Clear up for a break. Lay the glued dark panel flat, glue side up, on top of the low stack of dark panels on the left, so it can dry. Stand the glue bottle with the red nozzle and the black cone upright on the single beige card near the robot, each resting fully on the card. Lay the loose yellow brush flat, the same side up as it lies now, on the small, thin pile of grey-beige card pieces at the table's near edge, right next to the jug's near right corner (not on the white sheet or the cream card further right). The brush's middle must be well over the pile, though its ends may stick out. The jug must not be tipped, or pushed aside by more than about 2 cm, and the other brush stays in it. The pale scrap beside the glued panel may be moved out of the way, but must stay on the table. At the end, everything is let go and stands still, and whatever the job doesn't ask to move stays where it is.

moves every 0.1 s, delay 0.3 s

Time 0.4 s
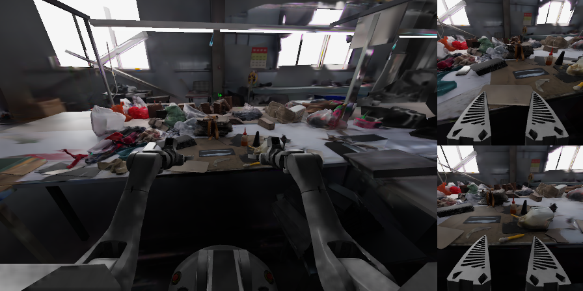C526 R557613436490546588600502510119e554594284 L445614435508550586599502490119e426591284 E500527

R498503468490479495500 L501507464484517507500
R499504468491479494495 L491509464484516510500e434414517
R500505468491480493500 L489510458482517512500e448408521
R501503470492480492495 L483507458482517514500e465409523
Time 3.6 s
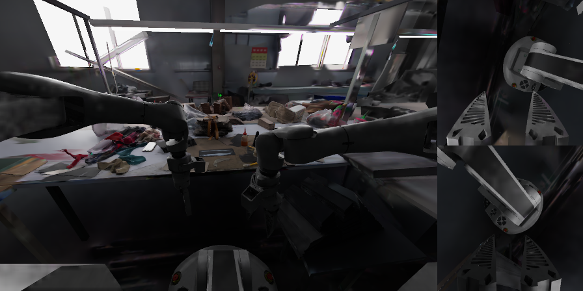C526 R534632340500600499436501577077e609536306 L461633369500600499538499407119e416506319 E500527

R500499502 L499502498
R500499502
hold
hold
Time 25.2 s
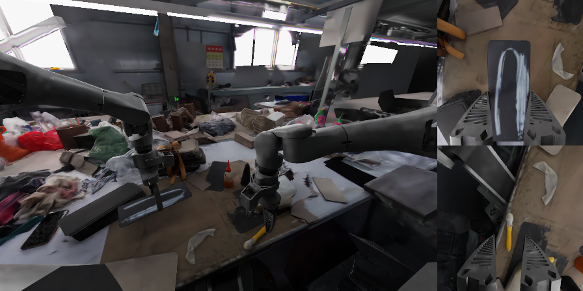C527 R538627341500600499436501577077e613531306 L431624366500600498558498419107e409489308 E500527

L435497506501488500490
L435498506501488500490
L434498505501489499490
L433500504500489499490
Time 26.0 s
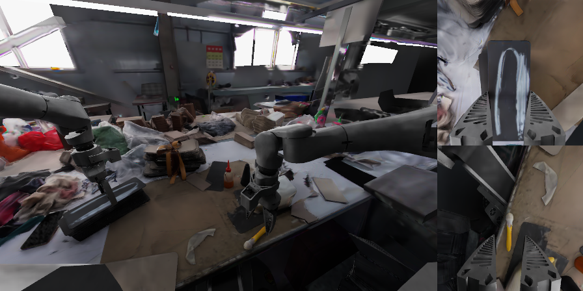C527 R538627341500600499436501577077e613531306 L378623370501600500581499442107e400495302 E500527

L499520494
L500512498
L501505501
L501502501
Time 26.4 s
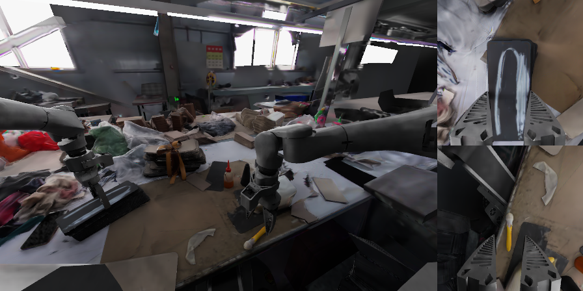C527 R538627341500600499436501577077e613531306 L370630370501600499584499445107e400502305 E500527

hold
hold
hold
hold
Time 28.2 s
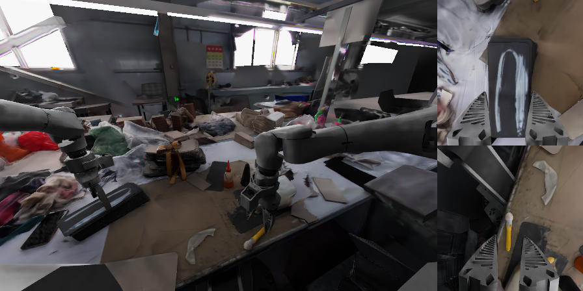C527 R538629341500600500436500577064e613532306 L371628370501600499583498445119e399501304 E500527

R500515505 L496458462
R498511503 L498469468
R499510498 L501475480503499499500
R500507497e498493503 L500486491
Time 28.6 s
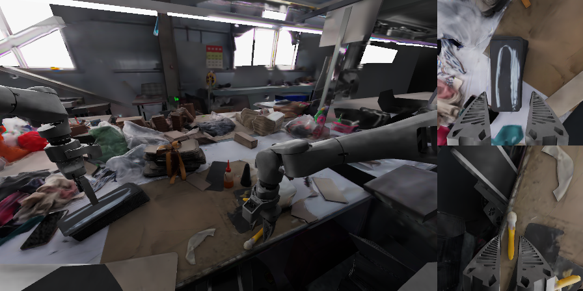C527 R540640340500600500436500577049e613533306 L368612359500600497583499445119e393491292 E500527

R500506498e498490504 L502493499
R498499504
R499499502 Le503496503
L499501498e503496503
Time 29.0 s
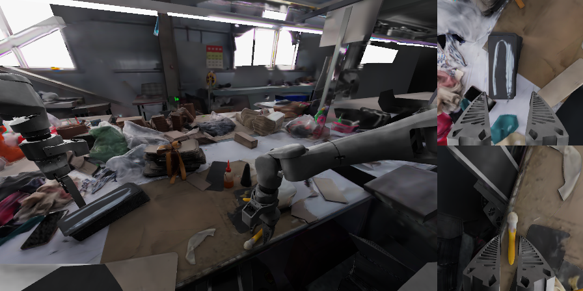C527 R540644340500600499436501577049e612533306 L368604351501600500584499445119e387487279 E500527

L498498503
hold
L499501499
hold
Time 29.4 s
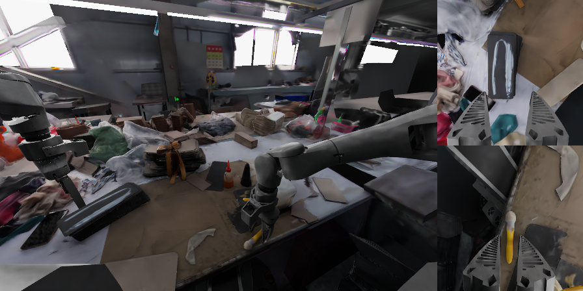C527 R539643341500600500436500577049e611531307 L368604351501600500584499445119e388486279 E500527

hold
hold
hold
R500500500500500500460
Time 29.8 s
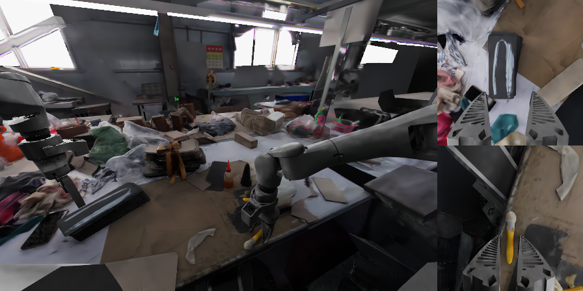C527 R539644341500600500436500577049e611531307 L368604351501600499584499445119e388486279 E500527

R500500500500500500460
R500500500500500500470
R500500500500500500482
R500500500500500500482
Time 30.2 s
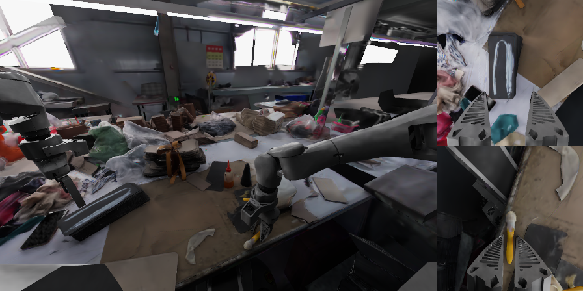C527 R539644341500600500436500577024e611531307 L368604351501600500584499445119e388486279 E500527

R500500500500500500482
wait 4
R500487503
R500473505
R516471513500509501490
R534476520501517500490
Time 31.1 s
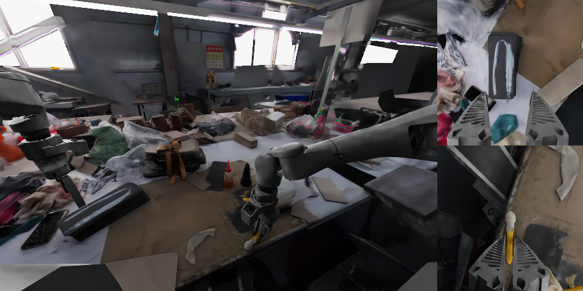C527 R540643341500600500436500577018e612530307 L368604351501600500584499445119e388486279 E500527

R549485523501521500490e521486479
R555491524500522500490e521488476
R559493526501517500490
R561496521501512500490
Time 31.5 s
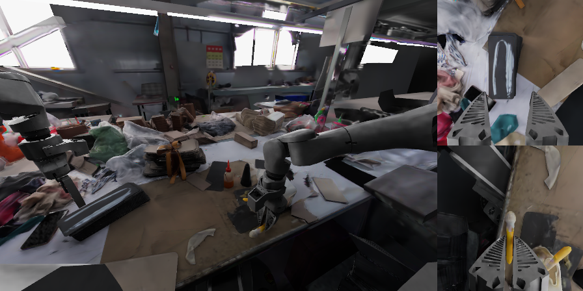C527 R548634345500600499448501585018e616527303 L368604351501600500584499445119e388486279 E500527

R562498516501507500490
R563498516500504500490
R563498515500503500490
R563499515500503500490
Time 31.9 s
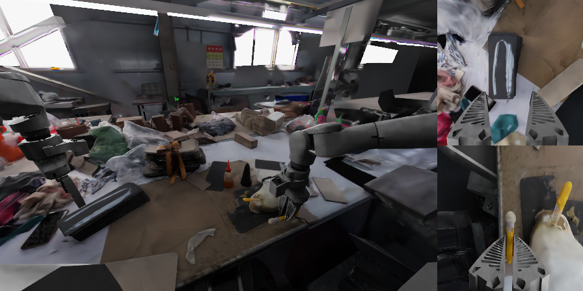C527 R571632353500600500467500594018e624524293 L368604351501600500584499445119e388486279 E500527

R547507522e499495502
R532515530500502499490e491495519
R511515529
R500521515
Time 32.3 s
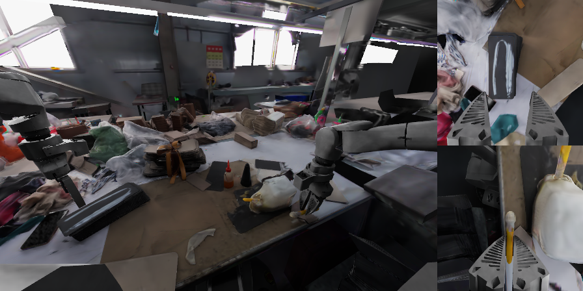C527 R595633360499600499471501596018e628525285 L368604351501600500584499445119e388486279 E500527

R496519503
R498514499
R499507499
R499503499
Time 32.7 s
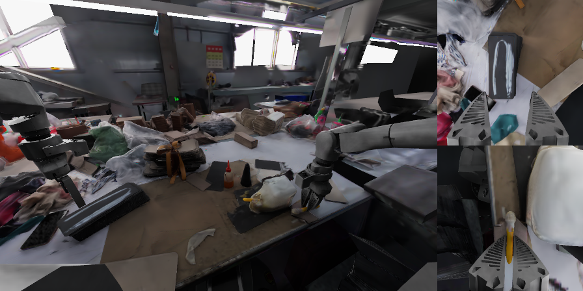C527 R600639369500600500472500596018e625525291 L368604351501600500584499445119e388486279 E500527

R499502499
R499502499
R499502499
hold
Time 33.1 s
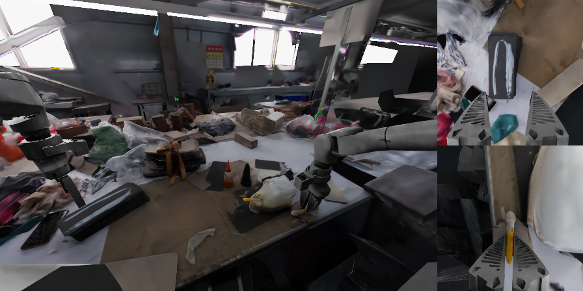C527 R600641369500600500472500596018e624526292 L368604351501600500584499445119e388486279 E500527

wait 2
R499499500500500500521
R500499500500500500521
R500499500500500500518
hold
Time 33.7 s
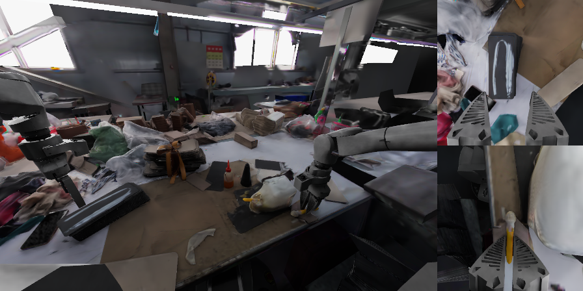C527 R600642368500600500472500596019e624526292 L368604351501600500584499445119e388486279 E500527

hold
hold
hold
hold
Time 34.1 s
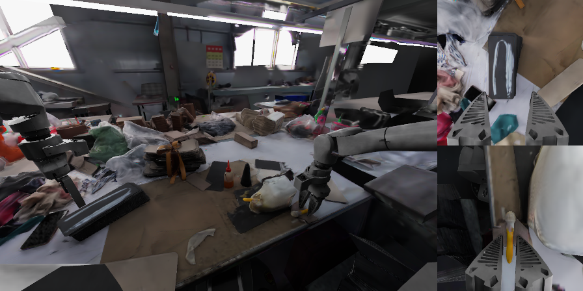C527 R600642368500600500472500596036e624526292 L368604351501600500584499445119e388486279 E500527

R500485501
R501471501
R501452503
R502440503
R499432506502502501500
R497431506501504501500
R486445511500513503500e496471506
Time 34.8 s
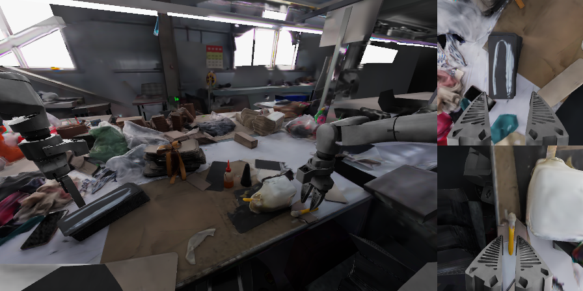C527 R599629367500600498471501596036e626522290 L368604351501600500584499445119e388486279 E500527

R476459516500521505500e491471513
R475472521502523505500
R474485520502523505500
R474495516500524506500
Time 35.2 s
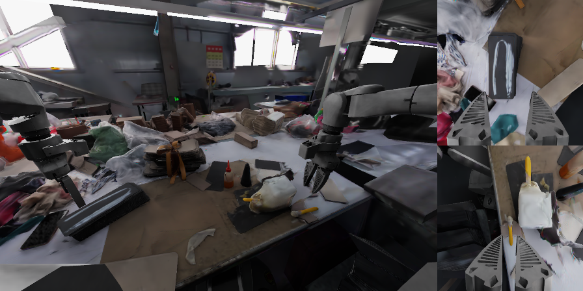C527 R595606369495600498483502599036e626514290 L368604351501600500584499445119e388486279 E500527

R473501514500524506500e490492514
R475504514501524505500e491494512
R476500516502523504500
R474501514502523505500
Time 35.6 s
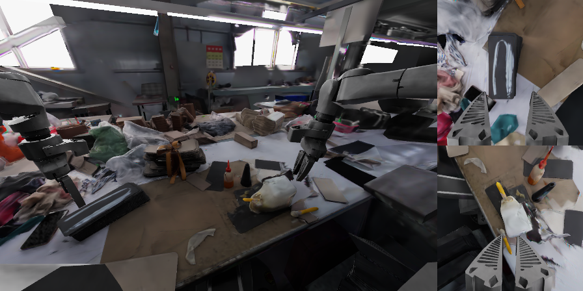C527 R582599376485599502517500599036e622509296 L368604351501600500584499445119e388486279 E500527

R475506511501523505500
R476507510502523504500
R477509509502523504500
R478511507501523503500
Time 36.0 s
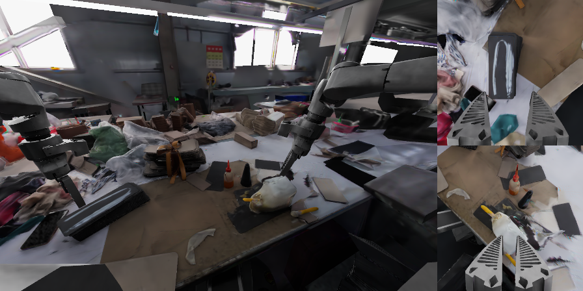C527 R570597384479597513549499587036e619509300 L368604351501600500584499445119e388486279 E500527

R479512508502524503500
R471511513504525503505
R464510518505527503505e492501508
R449511528506525504516e483501517
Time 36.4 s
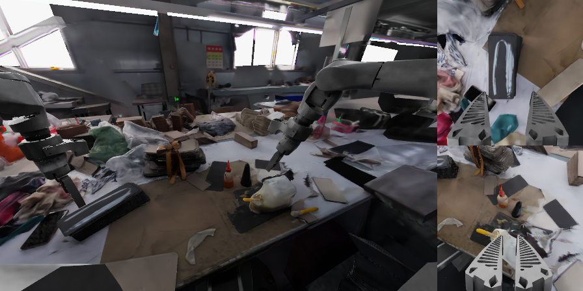C527 R559597389477594525574500568036e616514304 L368604351501600500584499445119e388486279 E500527

R440511534507522503515
R439514533506511501524
R442521526504502501518
R457519519502500501517
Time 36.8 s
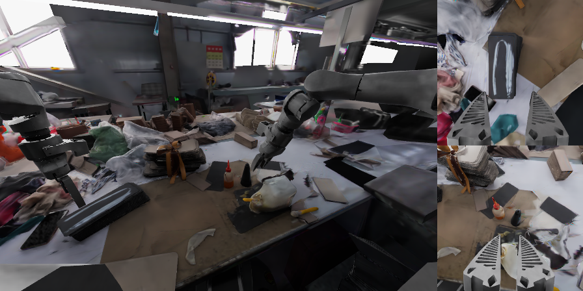C527 R543600397481591537590501544050e611517309 L368604351501600500584499445119e388486279 E500527

R468515514501500500510
R484508508501500500505
R495504502
R501503501
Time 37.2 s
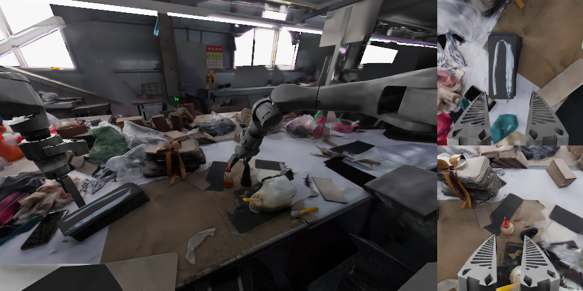C527 R523605406482588543592501538075e599520317 L368604351501600500584499445119e388486279 E500527

R501503501
R501502501
R501502501
R501502501
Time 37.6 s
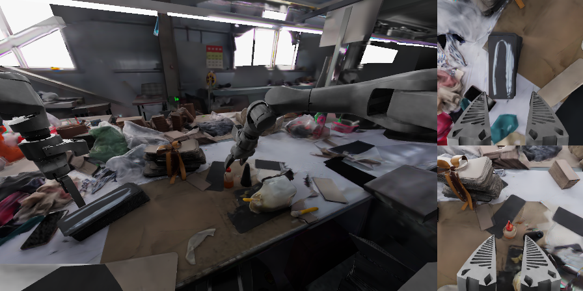C527 R520607408481588543592501538077e596521319 L368604351501600500584499445119e388486279 E500527

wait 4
R498514505
R495528510
R491543513
R490549516
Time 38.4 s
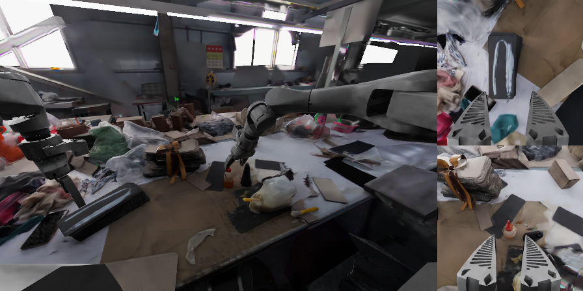C527 R520608408482588544592500538077e595522319 L368604351501600500584499445119e388486279 E500527

R491542513
R492533510
R493526508e481519503
R495523507e482518502
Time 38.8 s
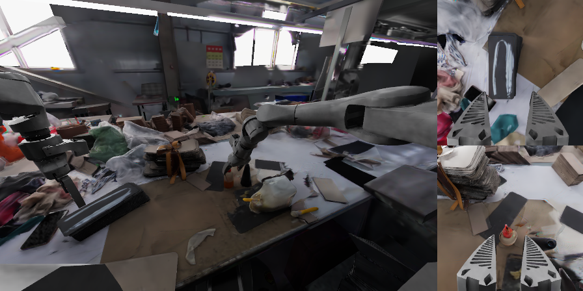C527 R518622415482588544593500538077e589529321 L368604351501600500584499445119e388486279 E500527

R497516500
R498507497
R499501498
R499501498
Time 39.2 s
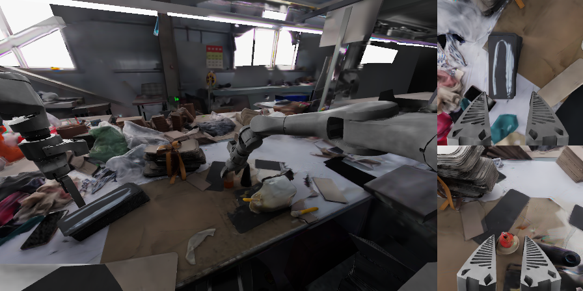C527 R516631420482588544593500538077e582536323 L368604351501600500584499445119e388486279 E500527

R499501498
R499501498
R500501498
hold
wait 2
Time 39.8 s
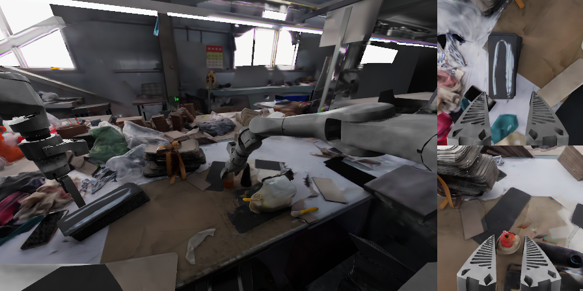C527 R515632419482588544592500538077e581536323 L368604351501600500584499445119e388486279 E500527

R500500500500500499460
R500500500500500499460
R500500500500500500471
R501500501500500500473
R500500501500500500473
R500500500500500500473
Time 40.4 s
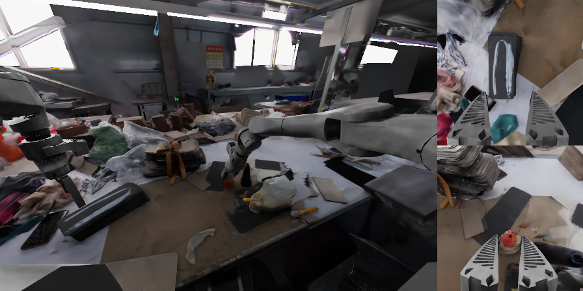C527 R515632419482588544592500538061e581536323 L368604351501600500584499445119e388486279 E500527

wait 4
R497485499
R494470498
R479459493501497500490
R466457487501494500490
R450472479500489500490
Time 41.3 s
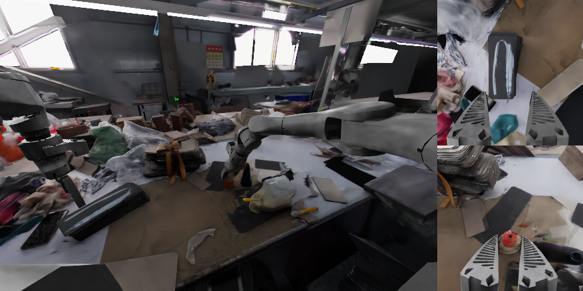C527 R514630418482588543592500538061e581535323 L368604351501600500584499445119e388486279 E500527

R441486475500486500490
R440495466500484500490e480506503
R443495461501483500490e485508502
R452505450499484500490
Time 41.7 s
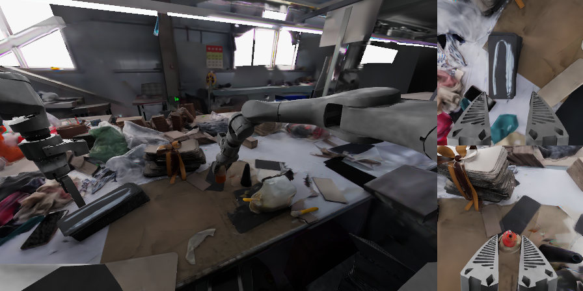C527 R500618411478589541588500548061e578529325 L368604351501600500584499445119e388486279 E500527

R454503447499484500490
R458501446500483500490
R460500445500483500490
R461500442500483500490e491510500
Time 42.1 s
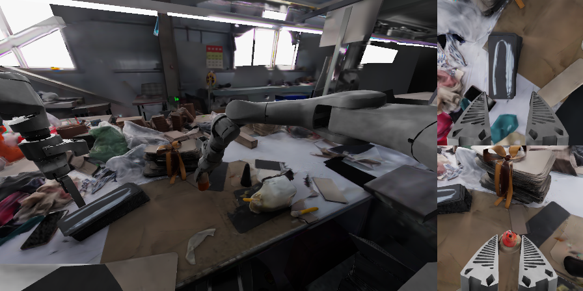C527 R478616395469588535575500566061e572531325 L368604351501600500584499445119e388486279 E500527

R461500442500483500490e488512499
R463505440499483500490
R463504441500484500490
R461501441500484500490
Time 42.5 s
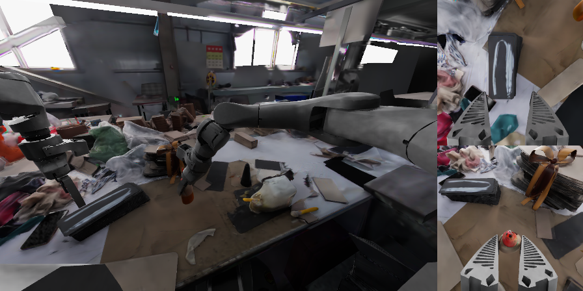C527 R462616373461588527557500582061e569532326 L368604351501600500584499445119e388486279 E500527

R461501441500483500490
R462501441500483500490
R462501440500483500490e468510495
R462502440500483500490e465511493
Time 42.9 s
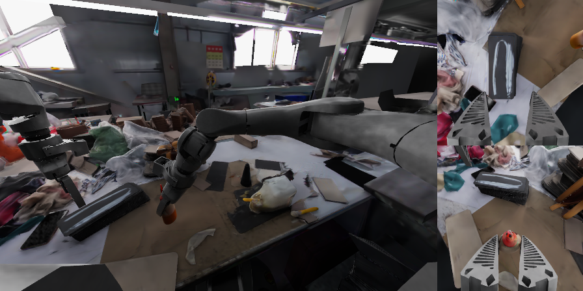C527 R447617349456588518537500593061e562534325 L368604351501600500584499445119e388486279 E500527

R462504438499483500490
R464505443499484500490
R466507446499485500490
R478517463500490500490
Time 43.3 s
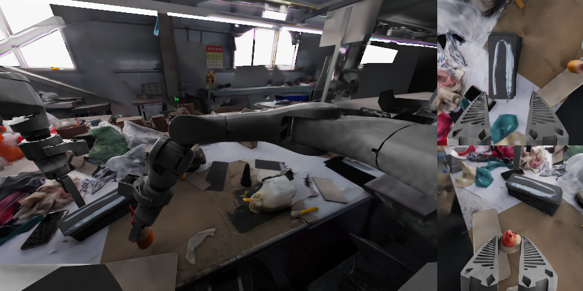C527 R433617326453588507514499599061e550536323 L368604351501600500584499445119e388486279 E500527

R489525480500495500490
R494526492
R496523496
R498518498
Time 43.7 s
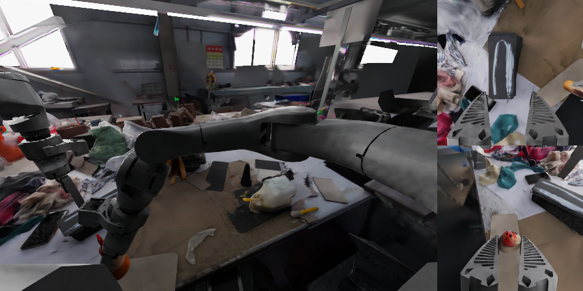C527 R422622309453588499497499600061e539538320 L368604351501600500584499445119e388486279 E500527

R498512499
R497505499e498509496
R498502499e498507497
hold
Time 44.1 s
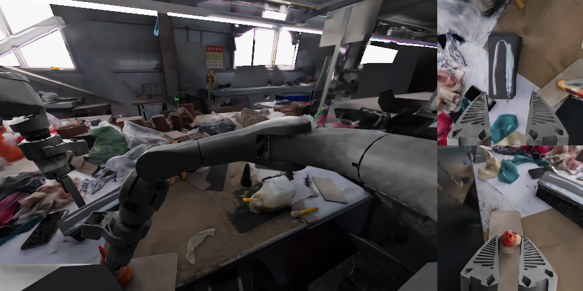C527 R422630308453588499496500600061e538542318 L368604351501600500584499445119e388486279 E500527

hold
hold
hold
hold
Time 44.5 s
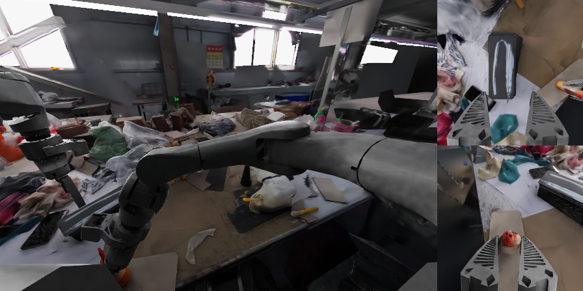C527 R421631307453588498496500600061e538544318 L368604351501600500584499445119e388486279 E500527

R500500501500500500524
R500499501500500500524
R500499501500500500521
hold
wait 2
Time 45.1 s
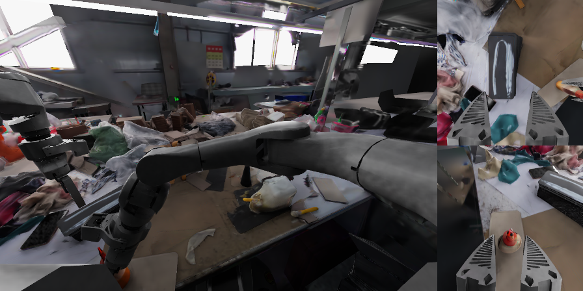C527 R421631307453588498496500600081e538544318 L368604351501600500584499445119e388486279 E500527

R507487500
R513474501
R523458502
R530448503
R538450513501504499500
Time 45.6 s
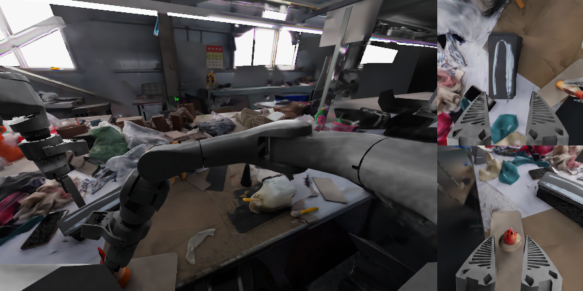C527 R422628307452588498496501600083e540543319 L368604351501600500584499445119e388486279 E500527

R543455522501507499500
R548472537502513500500
R551488546502518500500
R551496549500520500500e554492501
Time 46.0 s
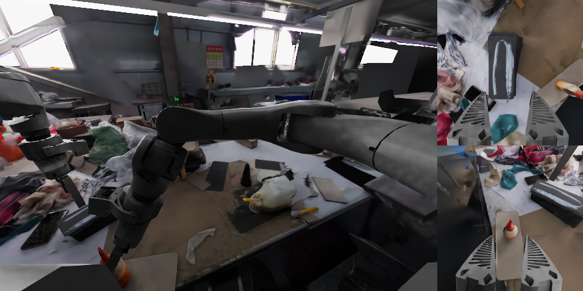C527 R435608309453588498499502600083e550534324 L368604351501600500584499445119e388486279 E500527

R550498549500520500500
R550497550501521500500
R551498548500521500500
R551498548500521500500
